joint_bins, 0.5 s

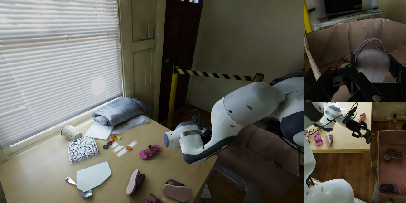R joints 44 64 -18 -86 -36 89 -30, 510 44 152, -19 -96 -22, -98 19 -2, 54. Camera 176 702 754, 73 -45 -52, -51 -86 3

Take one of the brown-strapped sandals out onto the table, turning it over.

128 142 128 146 129 119 122 42
